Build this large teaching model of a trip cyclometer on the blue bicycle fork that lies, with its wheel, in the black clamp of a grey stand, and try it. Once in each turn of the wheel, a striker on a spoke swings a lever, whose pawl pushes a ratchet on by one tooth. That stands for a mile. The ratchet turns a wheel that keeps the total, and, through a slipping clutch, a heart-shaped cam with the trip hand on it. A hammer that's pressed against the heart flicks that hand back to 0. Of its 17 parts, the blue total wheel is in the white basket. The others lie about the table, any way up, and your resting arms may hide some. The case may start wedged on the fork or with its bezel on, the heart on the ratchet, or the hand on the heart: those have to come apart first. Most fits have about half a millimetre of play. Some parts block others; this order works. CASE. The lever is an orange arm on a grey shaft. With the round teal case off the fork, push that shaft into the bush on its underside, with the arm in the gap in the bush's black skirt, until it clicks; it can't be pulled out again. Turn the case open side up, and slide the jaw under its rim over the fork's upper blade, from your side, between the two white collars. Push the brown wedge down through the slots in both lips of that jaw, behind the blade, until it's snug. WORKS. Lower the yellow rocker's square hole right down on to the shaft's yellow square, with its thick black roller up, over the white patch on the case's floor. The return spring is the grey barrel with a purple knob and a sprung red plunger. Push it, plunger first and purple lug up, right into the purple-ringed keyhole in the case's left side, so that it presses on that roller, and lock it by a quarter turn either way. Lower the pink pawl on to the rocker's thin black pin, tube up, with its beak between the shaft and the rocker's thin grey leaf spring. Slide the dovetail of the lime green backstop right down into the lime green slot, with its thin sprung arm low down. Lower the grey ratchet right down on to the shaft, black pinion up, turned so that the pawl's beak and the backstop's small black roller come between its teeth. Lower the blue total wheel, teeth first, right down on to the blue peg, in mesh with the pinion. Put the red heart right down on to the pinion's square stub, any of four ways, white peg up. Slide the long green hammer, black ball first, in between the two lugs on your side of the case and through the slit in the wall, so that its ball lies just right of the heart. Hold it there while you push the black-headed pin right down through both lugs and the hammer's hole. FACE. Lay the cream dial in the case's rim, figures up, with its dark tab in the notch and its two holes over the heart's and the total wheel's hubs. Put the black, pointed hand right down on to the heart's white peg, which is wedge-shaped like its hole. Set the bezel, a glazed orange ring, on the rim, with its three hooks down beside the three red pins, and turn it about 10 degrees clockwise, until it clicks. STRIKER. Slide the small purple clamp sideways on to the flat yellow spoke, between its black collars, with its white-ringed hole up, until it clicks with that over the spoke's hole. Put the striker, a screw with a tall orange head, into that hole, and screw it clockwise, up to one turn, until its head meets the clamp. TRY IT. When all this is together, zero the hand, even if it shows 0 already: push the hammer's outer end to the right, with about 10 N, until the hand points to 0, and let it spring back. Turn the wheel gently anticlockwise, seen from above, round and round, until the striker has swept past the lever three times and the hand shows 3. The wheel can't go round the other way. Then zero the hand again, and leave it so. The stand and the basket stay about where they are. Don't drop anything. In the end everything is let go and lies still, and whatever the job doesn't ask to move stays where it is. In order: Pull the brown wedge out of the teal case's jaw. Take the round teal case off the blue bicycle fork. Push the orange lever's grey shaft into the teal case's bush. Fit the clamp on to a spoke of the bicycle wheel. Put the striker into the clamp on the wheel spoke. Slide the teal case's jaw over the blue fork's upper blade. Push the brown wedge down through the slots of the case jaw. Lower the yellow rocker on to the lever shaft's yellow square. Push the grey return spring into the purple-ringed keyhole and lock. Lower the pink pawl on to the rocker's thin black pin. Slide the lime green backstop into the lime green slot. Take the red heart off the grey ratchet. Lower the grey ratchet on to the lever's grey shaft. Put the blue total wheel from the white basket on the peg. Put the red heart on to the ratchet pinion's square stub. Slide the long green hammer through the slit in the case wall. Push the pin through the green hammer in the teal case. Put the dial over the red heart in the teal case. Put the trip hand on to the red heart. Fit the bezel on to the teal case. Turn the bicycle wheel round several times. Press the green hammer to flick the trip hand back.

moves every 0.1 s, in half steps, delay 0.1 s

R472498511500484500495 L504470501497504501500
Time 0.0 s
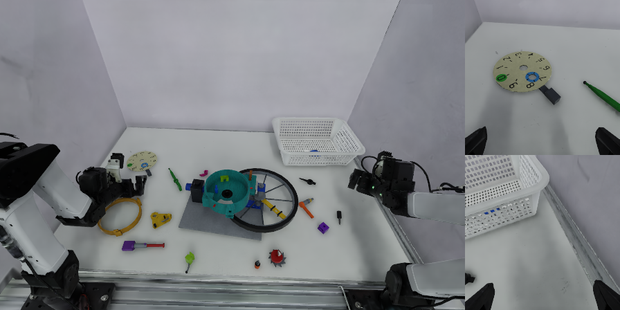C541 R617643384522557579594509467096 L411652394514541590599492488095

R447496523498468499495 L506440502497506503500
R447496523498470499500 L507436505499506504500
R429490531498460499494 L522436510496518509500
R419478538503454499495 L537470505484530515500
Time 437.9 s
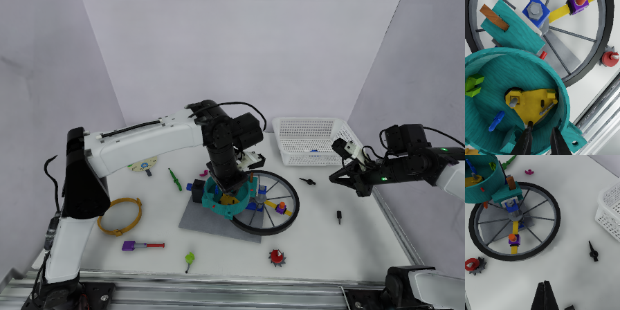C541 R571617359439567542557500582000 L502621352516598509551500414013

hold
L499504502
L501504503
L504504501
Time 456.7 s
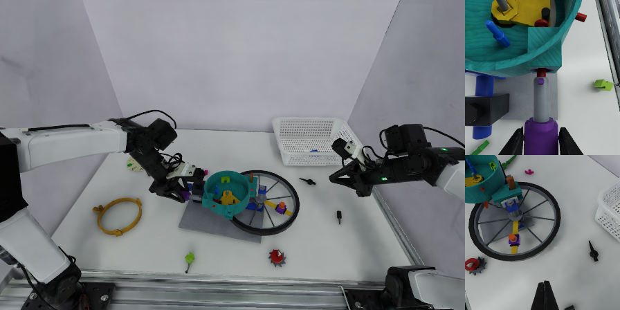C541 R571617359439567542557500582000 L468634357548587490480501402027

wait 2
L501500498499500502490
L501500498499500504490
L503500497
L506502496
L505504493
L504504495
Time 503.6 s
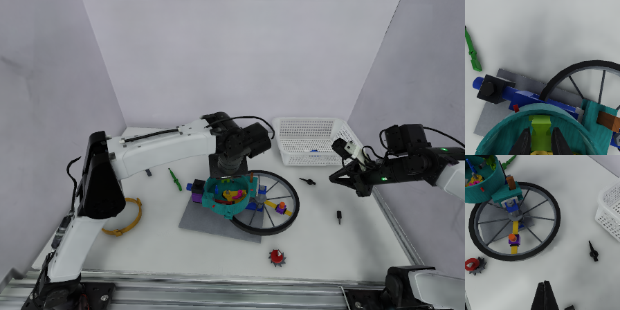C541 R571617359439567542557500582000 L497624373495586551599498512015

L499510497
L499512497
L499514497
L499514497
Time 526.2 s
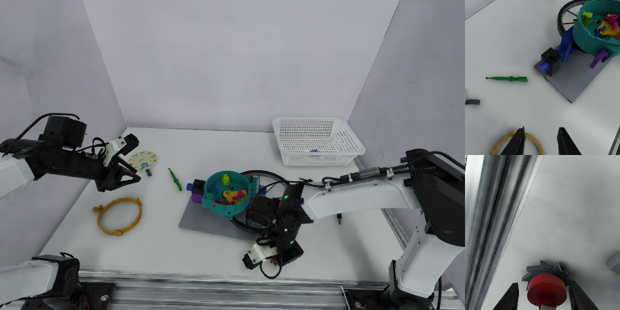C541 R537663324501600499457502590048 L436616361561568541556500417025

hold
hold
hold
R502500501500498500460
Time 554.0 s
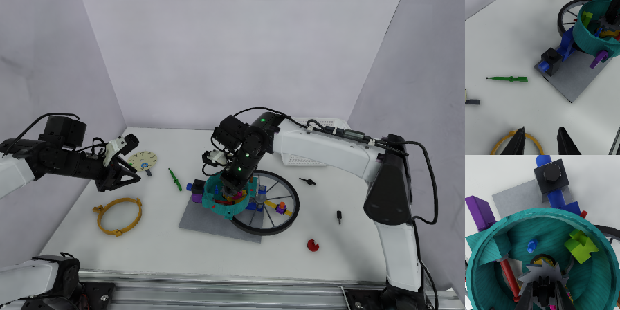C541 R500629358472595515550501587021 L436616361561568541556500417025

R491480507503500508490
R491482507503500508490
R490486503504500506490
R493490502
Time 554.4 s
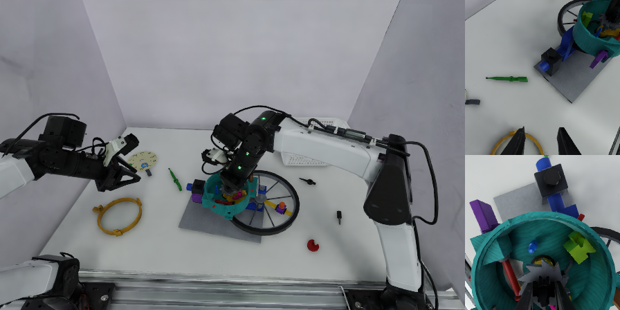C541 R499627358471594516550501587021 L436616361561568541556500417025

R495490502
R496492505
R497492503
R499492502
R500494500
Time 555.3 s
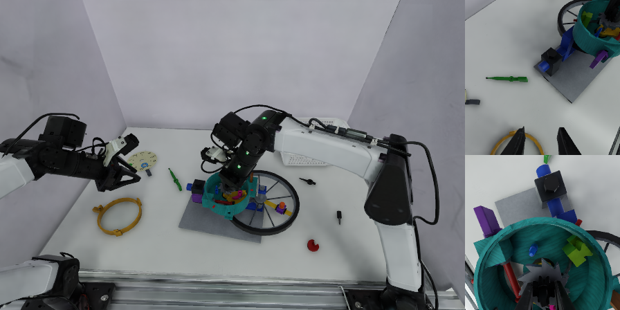C541 R499626359469593517550501587021 L436616361561568541556500417025

hold
R503504499
R503506499
R503506499
R503508499
R503512499498502499490
R503512499
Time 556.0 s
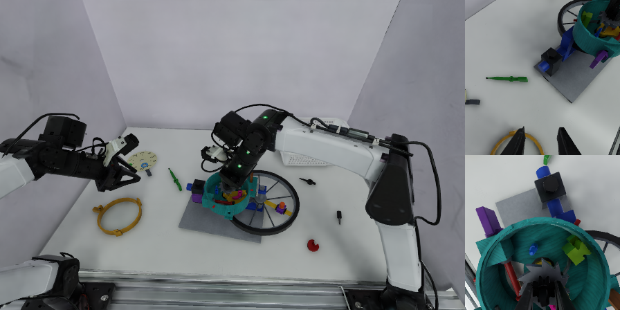C541 R499626359469593518550501586020 L436616361561568541556500417025

R502508501
hold
hold
hold
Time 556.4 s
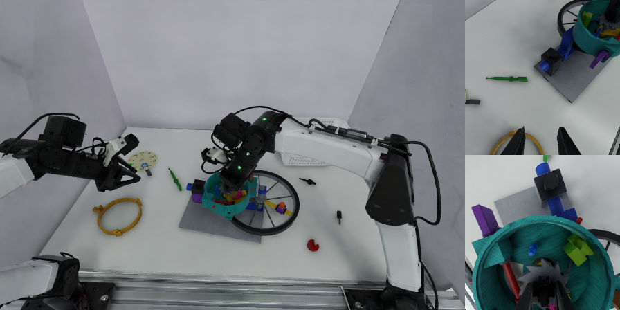C541 R499627359469594517551501586020 L436616361561568541556500417025

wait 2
R501502498
R501504498
hold
R499506502
R499506502
R499510502
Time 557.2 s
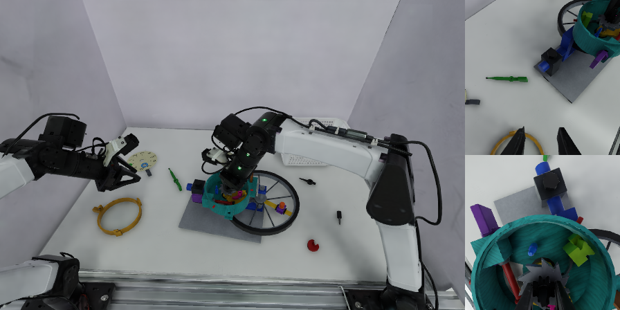C541 R499628359469593517551501586020 L436616361561568541556500417025

R500512500
R500512500
R498510499
R497510501
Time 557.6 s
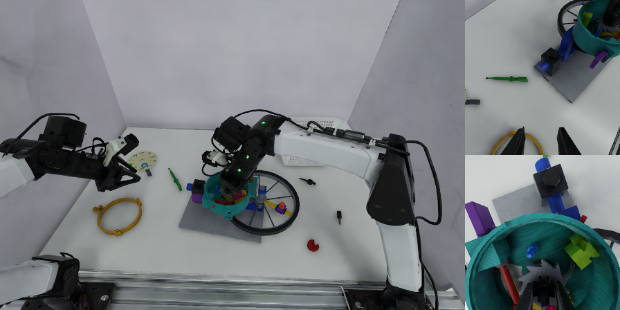C541 R499629359469594517551501586020 L436616361561568541556500417025

R498514499
R500514500
R500516500
R500516500
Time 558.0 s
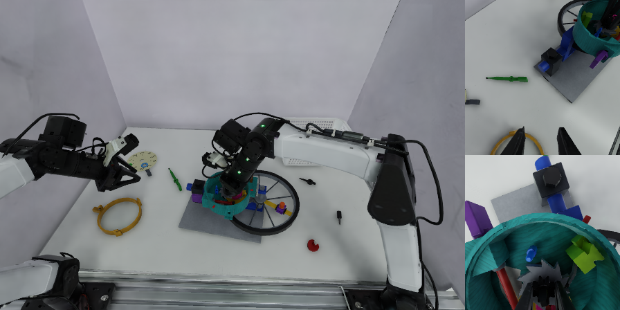C541 R499631359469594517551501586020 L436616361561568541556500417025

R500514500
R498510499
R500508500
R500508500
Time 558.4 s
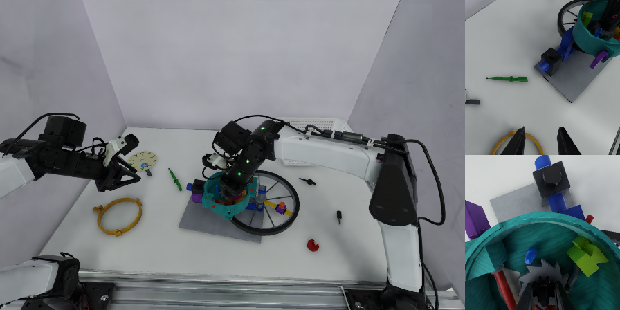C541 R499632359468593518551501586020 L436616361561568541556500417025

R500508500
R500508500
R500508500
R500508500
R500508500
R500508500
R500508500
R500508500
R500508500
R500506500
R500504500500500500514
R500500500500500500510
R505484498500500500509
R516468491
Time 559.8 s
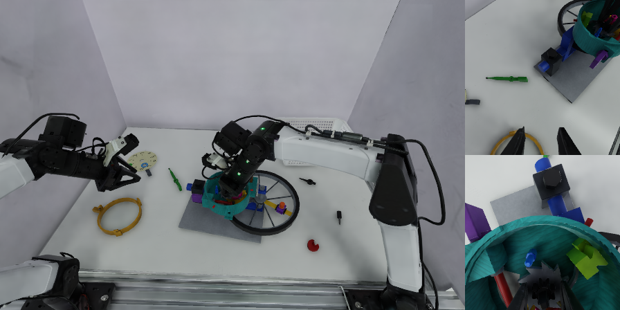C541 R498632359468593518551501586030 L436616361561568541556500417025

R525444486
R533418480
R530420483
R519426488
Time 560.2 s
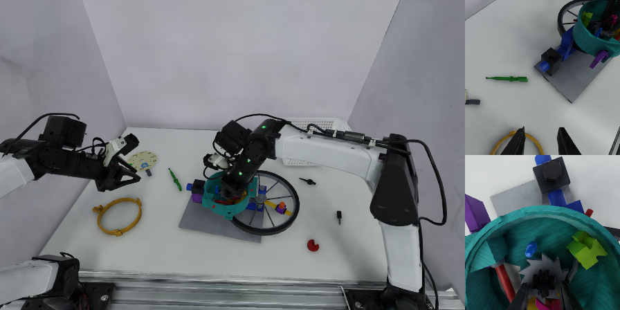C541 R500630358470594517551501586030 L436616361561568541556500417025

R516444491
R513460494
R510464495
R508464497
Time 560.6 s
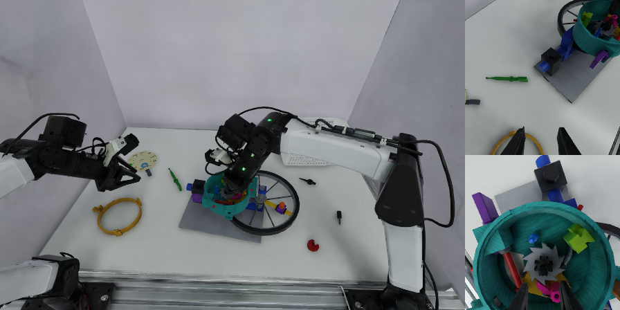C541 R502627357470594517551501586030 L436616361561568541556500417025

R505466498
R504472500
R502484501
R500496500
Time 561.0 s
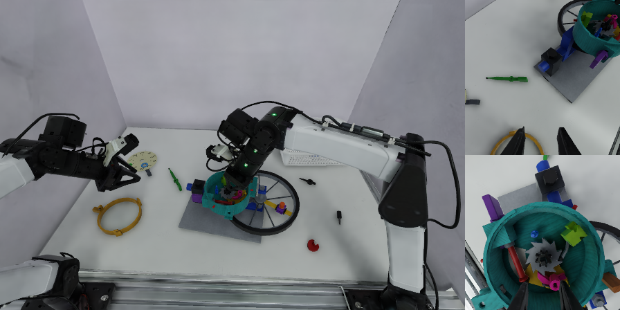C541 R502622356468593518551501586030 L436616361561568541556500417025

R499506502
R499508502
R499506502
R499506502
R499506502
R499506502
R499506502
R499506502
R499506502
R508502529500506500500
R519496558502512501500
R528492583501518503500
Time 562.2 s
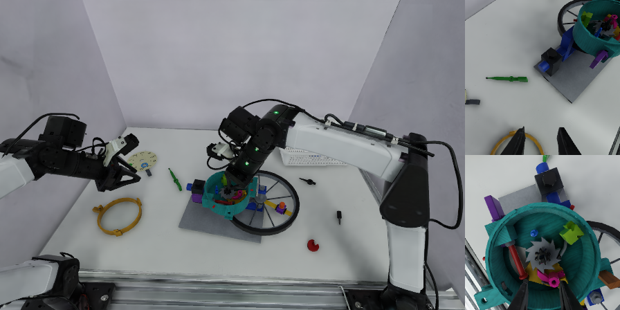C541 R503621358468593518552501585030 L436616361561568541556500417025

R523498571502514501500
R527506564499512497500
R528510557497510497500
R533506570499512497500
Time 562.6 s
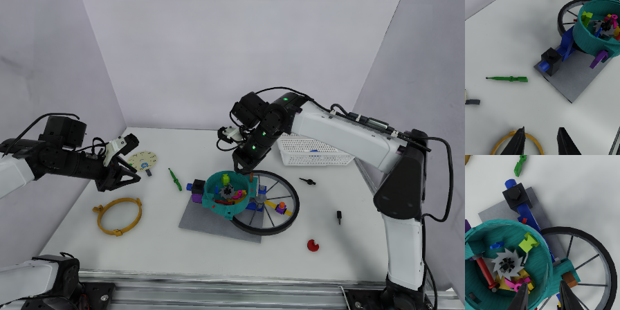C541 R507618371467591524561501580030 L436616361561568541556500417025

R529508560499510497500
R537508561499512497500
R536510556499510497500
R544506566498512499500
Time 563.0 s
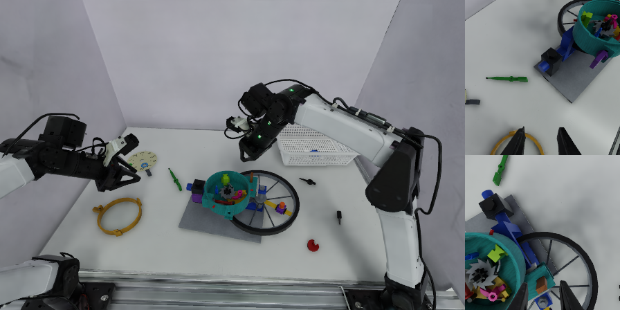C541 R513616381469591528566500575030 L436616361561568541556500417025

R536508552498510499500
R540512552498510499500
R543516546497510497500
R545514551498510499500
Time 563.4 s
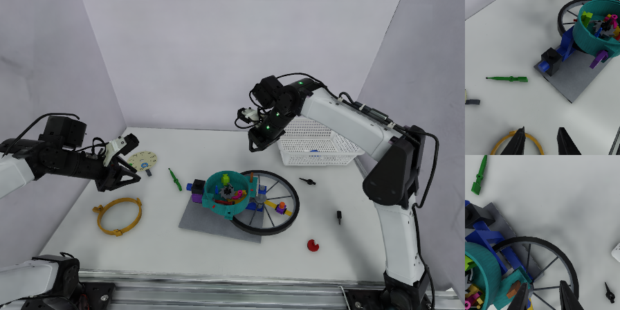C541 R520615390470590532572500569030 L436616361561568541556500417025

R554516561498514499500
R561520564498514499500
R556520562498512499500
R554524561498512499500
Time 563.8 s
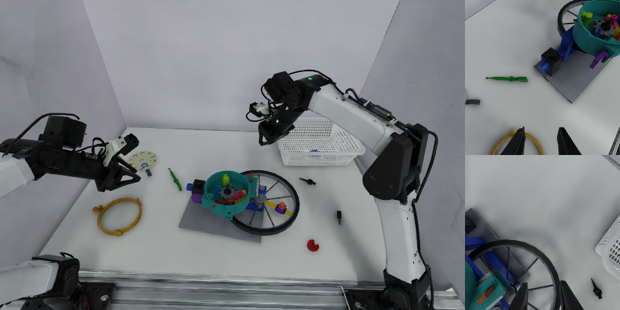C541 R529615399473590535578499562030 L436616361561568541556500417025

R554526561498512499500
R552528556498512499500
R553532558498512499500
R555534559497512501500
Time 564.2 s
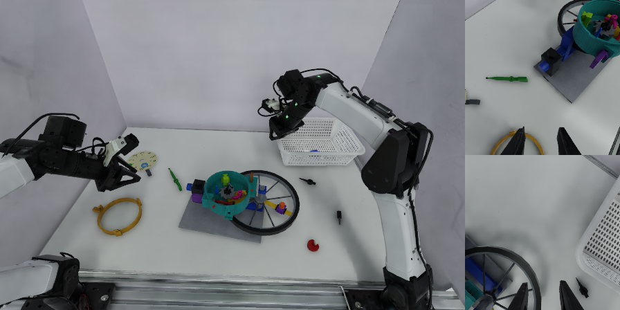C541 R539617408477590537583499555030 L436616361561568541556500417025

R552534560497510501500
R555538559497510501500
R555542559498510499500
R551544551496510499500
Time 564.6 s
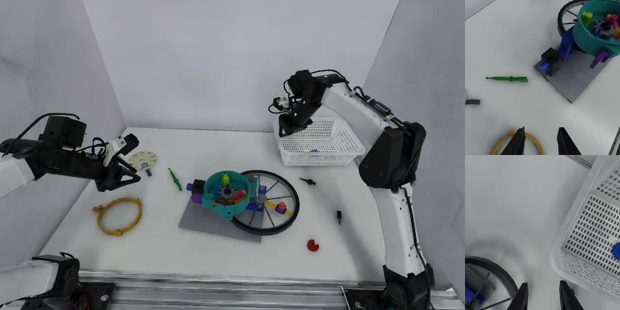C541 R550621417480590538588499548030 L436616361561568541556500417025

R553546552496510499500
R558550550496512500500
R563554547496512500500
R543544533496508500500
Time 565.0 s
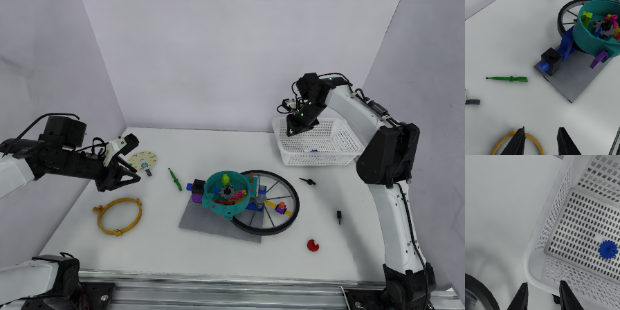C541 R559626425484591538591499541030 L436616361561568541556500417025

R543542533497506501500
R544544536500506500500
R555548540500508500500
R550544536500508500500
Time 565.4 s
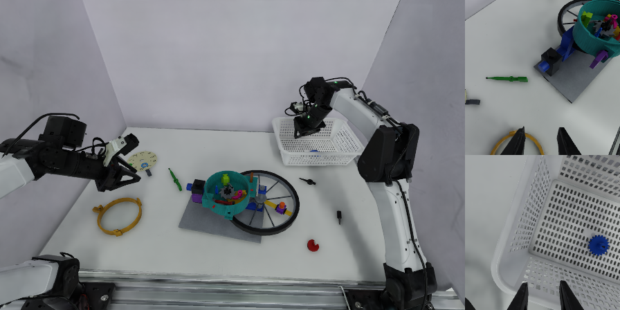C541 R568631428487592537593499536030 L436616361561568541556500417025

R558554535497510501500
R556556532497508501500
R563558532497510501500
R551554528497506501500
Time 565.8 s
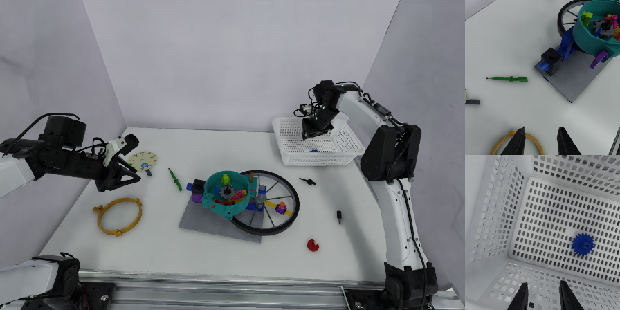C541 R578635433490592537596499529030 L436616361561568541556500417025

R555558523496508500500
R554558520496506500500
R552556520497508501500
R551556519497506501500
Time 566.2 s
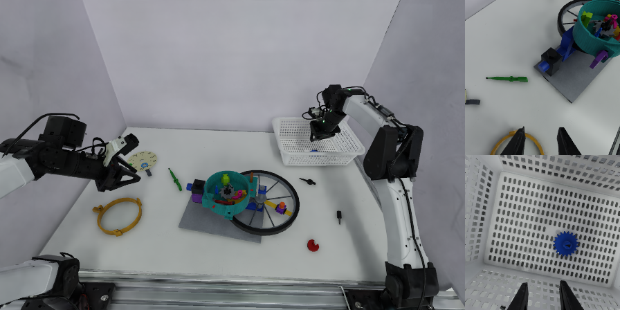C541 R588640436492593537597499523030 L436616361561568541556500417025

R538560519496504500500
R522564515495502502500
R510564514
R505548515
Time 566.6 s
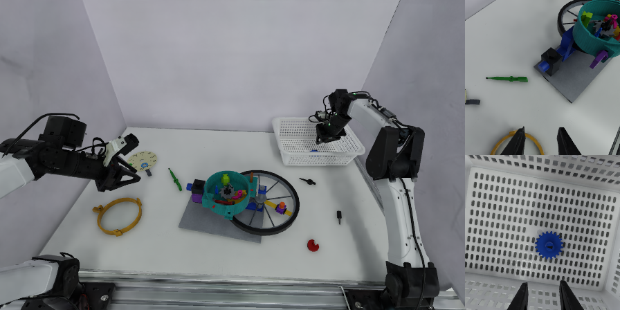C541 R595646437494593535598499519030 L436616361561568541556500417025

R505538515
R505536515499500502500
R506540513
R507544511
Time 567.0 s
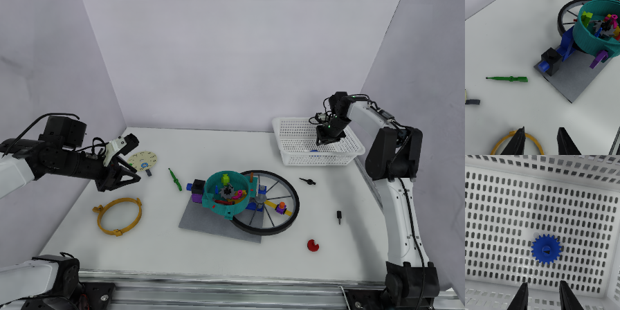C541 R596649439494593536598499519030 L436616361561568541556500417025

R507538511
R504524512
R502518511
R498516512
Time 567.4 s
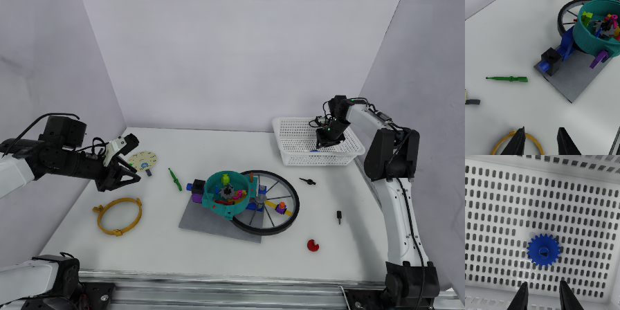C541 R598652439494594534598499518030 L436616361561568541556500417025

R496516511
R496516509
R496516509
R497514507
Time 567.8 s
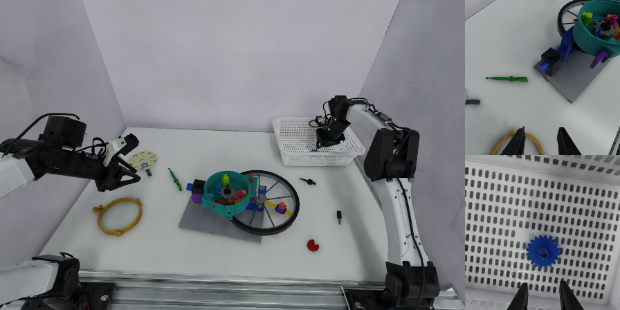C541 R598652439494594534598499518030 L436616361561568541556500417025

R498510506
R499502504
R501496503
R499494502
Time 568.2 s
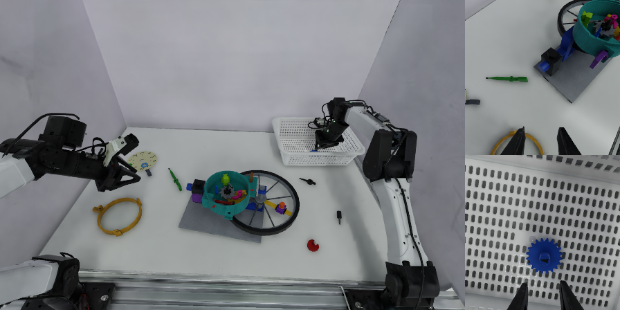C541 R597654440493594534598500519030 L436616361561568541556500417025

hold
hold
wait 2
R502516507
R501528513
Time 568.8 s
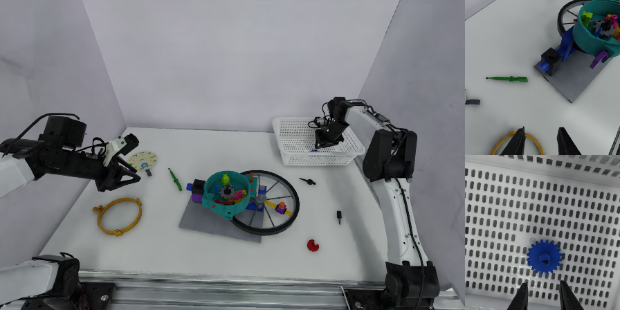C541 R597654440493593535598500519030 L436616361561568541556500417025

R501538515500500500500
R501540509
R500534506
R499528508
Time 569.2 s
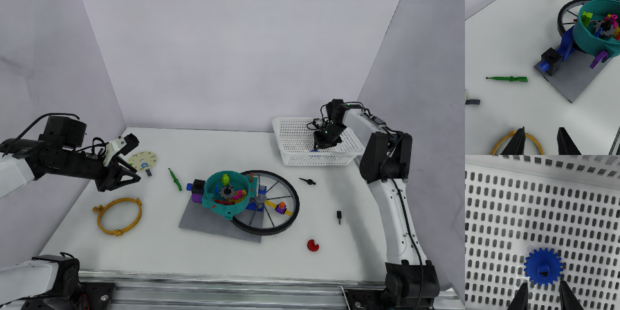C541 R597658443493593535598500519030 L436616361561568541556500417025

R499528508
R497526507
R496522509
R496518511
